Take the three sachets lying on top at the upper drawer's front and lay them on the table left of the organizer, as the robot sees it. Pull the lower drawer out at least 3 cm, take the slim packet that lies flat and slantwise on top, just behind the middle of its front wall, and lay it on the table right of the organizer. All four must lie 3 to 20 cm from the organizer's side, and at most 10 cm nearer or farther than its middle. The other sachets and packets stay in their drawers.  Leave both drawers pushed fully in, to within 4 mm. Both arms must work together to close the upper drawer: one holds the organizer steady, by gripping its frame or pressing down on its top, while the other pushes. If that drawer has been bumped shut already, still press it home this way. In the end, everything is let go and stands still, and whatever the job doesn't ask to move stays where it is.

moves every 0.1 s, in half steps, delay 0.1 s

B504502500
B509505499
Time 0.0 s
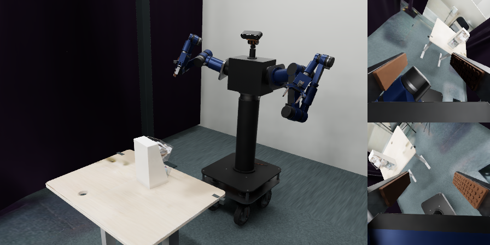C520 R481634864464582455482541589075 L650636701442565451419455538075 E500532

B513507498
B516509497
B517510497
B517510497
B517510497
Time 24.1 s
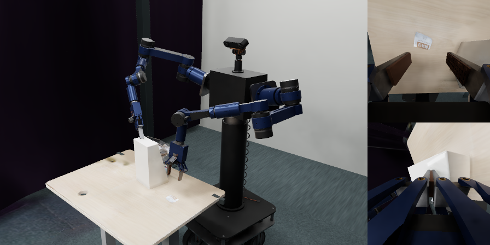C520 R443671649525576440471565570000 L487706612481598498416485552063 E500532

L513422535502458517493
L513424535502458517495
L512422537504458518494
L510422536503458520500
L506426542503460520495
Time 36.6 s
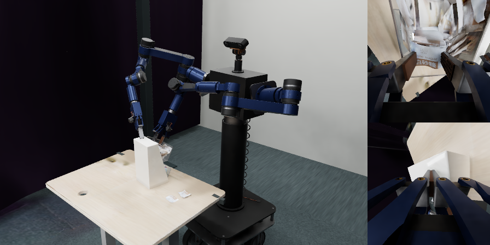C520 R443671649525576440471565570000 L461687663456583465436444448042 E500532

hold
L502496501
L504494501
L504492501500500500506
L503492502
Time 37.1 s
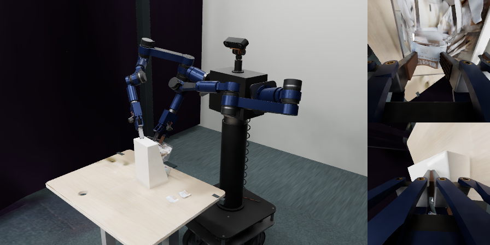C520 R443671649525576440471565570000 L461686663456583465436444448040 E500532

L502494501
hold
hold
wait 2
L510480507
L519458515
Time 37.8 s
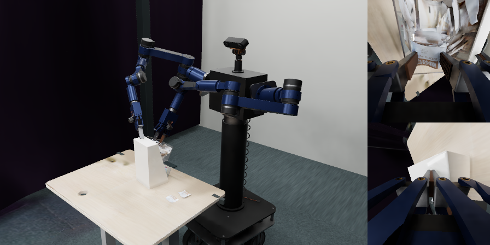C520 R443671649525576440471565570000 L462684664456583465436444448040 E500532

L525442514
L530432513
L545454477502500497500
L559480439506500492500
L559494419507498490500
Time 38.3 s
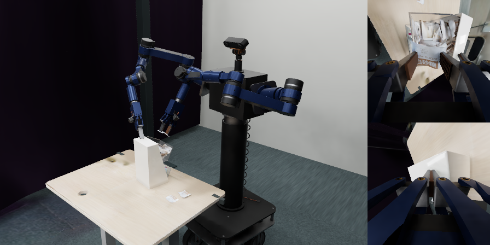C520 R443671649525576440471565570000 L472671663457584466435446447040 E500532

L558500408509498492500
L561506411510500490500
L562508409509498489500
L554522410509498489500
L552536416513500487500
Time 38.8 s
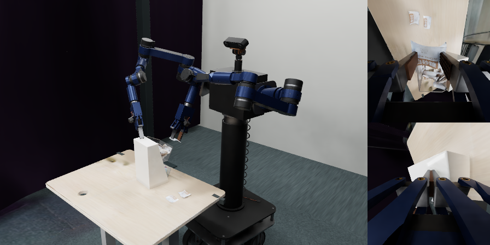C520 R443671649525576440471565570000 L489673640466590473430457443040 E500532

L534566433515498484500
L514590453515498481500
L498602476515498481500
L486604489515498481500
L485608496515500481500
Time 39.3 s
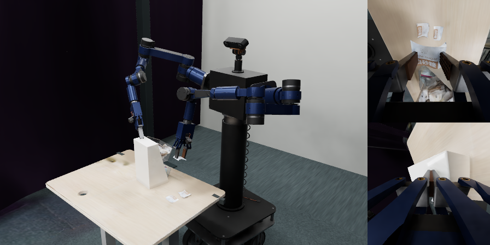C520 R443671649525576440471565570000 L493694627481597485425476439039 E500532

L484608498515500481500
L484608495515498481500
L483606499513498483500
L487592500510498487500
L493576502506500492500
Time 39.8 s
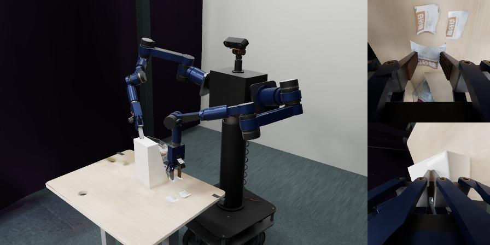C520 R443671649525576440471565570000 L488722625498600498423497437039 E500532

L499558502
L503544502
L503524502
L502506501
hold
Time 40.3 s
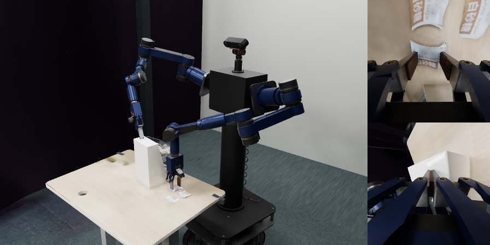C520 R443671649525576440471565570000 L488734626501600501423501437039 E500532

hold
L498498499500500500509
hold
L500496500500500500514
L500494500500500500513
L500466500500500500509
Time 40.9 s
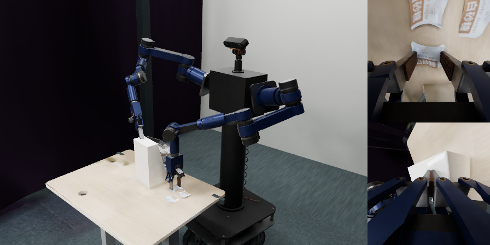C520 R443671649525576440471565570000 L488734626500600500422501437050 E500532

L500440500
L507428508493516502494
L517424518485534503495
L520438523480540503493
L521452529480544503493
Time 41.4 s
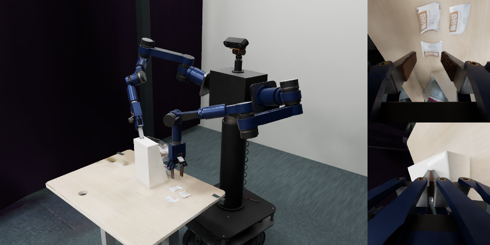C520 R443671649525576440471565570000 L491718629499600493413496451046 E500532

L521458529480544503493
L524458528479544504493
L524458528480544503493
L521458529480544503493
L515458529479542504493
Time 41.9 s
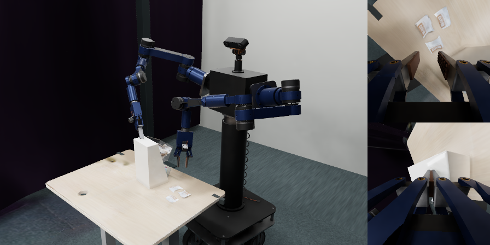C520 R443671649525576440471565570000 L497706636490597476401488492034 E500532

L512460534479544504493
L504464541480544503493
L496466545480544503493
L483470552480544503493
L471472558479542504493
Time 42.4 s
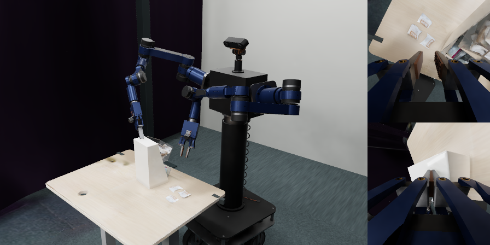C520 R443671649525576440471565570000 L498696647475590465408488537021 E500532

L452478569479542504493
L439482579479544501493
L439484577480542503493
L438486574482540504495
L448492535489524501495
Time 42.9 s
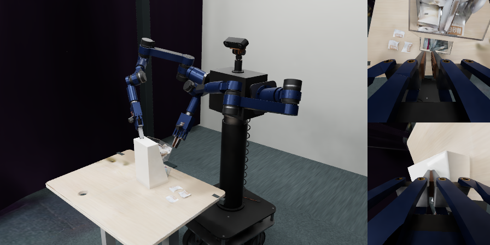C520 R443671649525576440471565570000 L482690668455581462434498575007 E500532

L461496495494508501495
L477498490
L495500496
L500500500
hold
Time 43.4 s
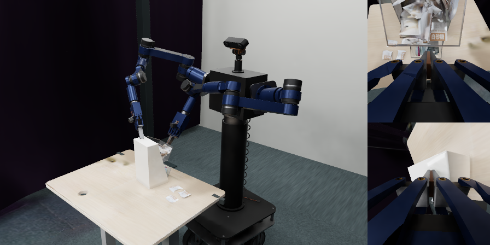C520 R443671649525576440471565570000 L476689668453579462437500577000 E500532

L492500494
L484500488
L483500487
L485500486
L487500487
L487500490
